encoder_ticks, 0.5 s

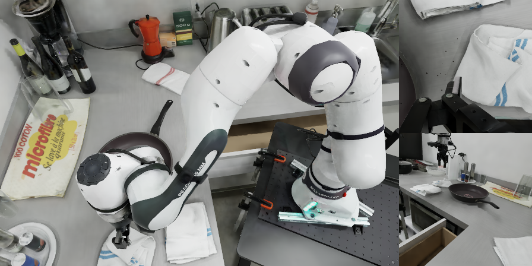R joints 9 27 28 -113 -17 136 28, 495 362 178, -2 3 -100, -32 95 3, 80. Camera 220 507 976, 22 -55 -81, -93 -38 0
2145,2357,2372,764,1858,3590,2365,80

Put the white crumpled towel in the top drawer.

2210,2416,2339,858,1831,3552,2457,80
